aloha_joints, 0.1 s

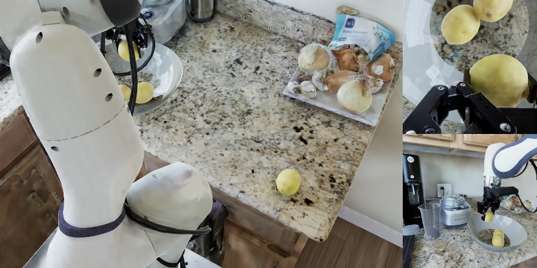R joints 68 23 -32 -108 14 127 19, 484 390 132, -1 -1 -100, -18 98 -1, 62. Camera -168 -206 846, 54 31 -78, 49 -87 0
[1.190, 0.394, -0.557, -1.889, 0.246, 2.222, 0.334, 0.70]

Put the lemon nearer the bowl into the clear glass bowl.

[1.163, 0.453, -0.523, -1.923, 0.296, 2.324, 0.298, 0.24]
